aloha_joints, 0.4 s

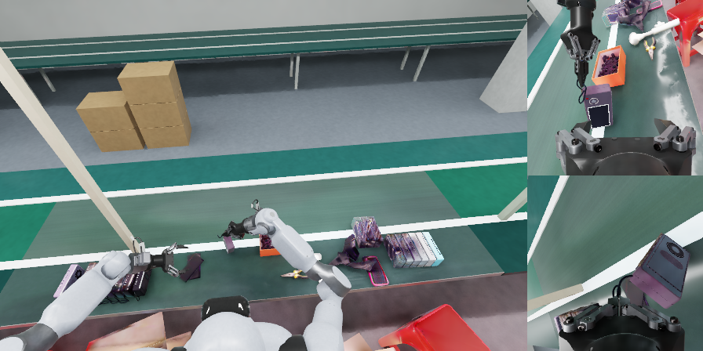R joints -9 68 -15 86 156 -18 64, 576 89 210, 24 70 -67, -38 -57 -73, 2. L joints 89 10 -42 -106 -46 -11 42, 452 227 241, 32 -72 -61, -92 -9 -37, 90. Camera -112 -68 1282, 70 -5 -71, -9 -100 -2
[1.553, 0.168, -0.730, -1.847, -0.802, -0.195, 0.732, 1.00, -0.161, 1.194, -0.254, 1.506, 2.722, -0.319, 1.111, 0.02]

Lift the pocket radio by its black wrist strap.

[1.572, 0.183, -0.737, -1.847, -0.809, -0.202, 0.719, 1.00, -0.201, 1.246, -0.182, 1.631, 2.690, -0.230, 1.214, 0.00]
